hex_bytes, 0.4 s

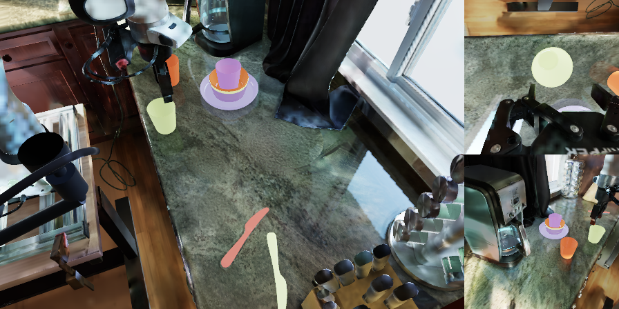R -183 551 628, -2 100 1, -33 -2 94, 88. Camera 679, -1 80 60, 100 1 0

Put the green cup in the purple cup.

8607E3859800800800000
